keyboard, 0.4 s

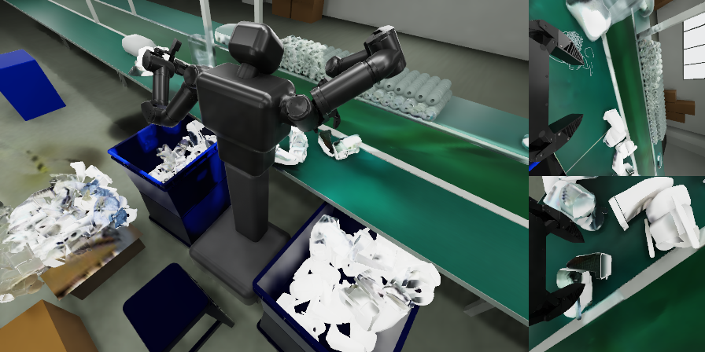R 303 738 985, 17 98 3, 97 -18 17, 82. L -369 632 1356, 73 57 38, 47 0 -89, 94. Camera 847, 0 73 68, 100 0 0

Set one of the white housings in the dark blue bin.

R> d7 f48
